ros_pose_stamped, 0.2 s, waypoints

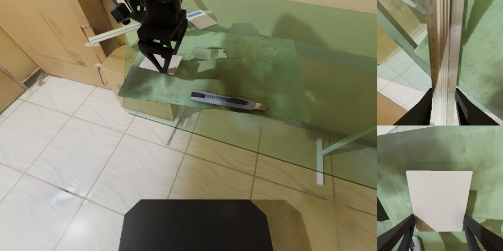R 553 77 44, 0 0 -100, 95 -30 0, 64. L 705 156 55, -1 1 -100, -84 -54 0, 31. Base. Camera 218 26 312, 50 0 -87, 0 -100 0
right_pose: {position: {x: 0.5529, y: 0.0766, z: 0.0437}, orientation: {x: -0.806, y: -0.591, z: -0.002, w: 0.001}}
right_gripper: {position: 0.0645}
left_pose: {position: {x: 0.7053, y: 0.1560, z: 0.0552}, orientation: {x: -0.878, y: 0.479, z: 0.005, w: 0.002}}
left_gripper: {position: 0.0308}
base: {forward: 0.0000, left: 0.0000, turn_left: 0.000}

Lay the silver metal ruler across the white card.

right_pose: {position: {x: 0.5530, y: 0.0796, z: 0.0393}, orientation: {x: -0.806, y: -0.592, z: -0.001, w: 0.002}}
right_gripper: {position: 0.0544}
left_pose: {position: {x: 0.7053, y: 0.1560, z: 0.0552}, orientation: {x: -0.878, y: 0.479, z: 0.005, w: 0.003}}
left_gripper: {position: 0.0204}
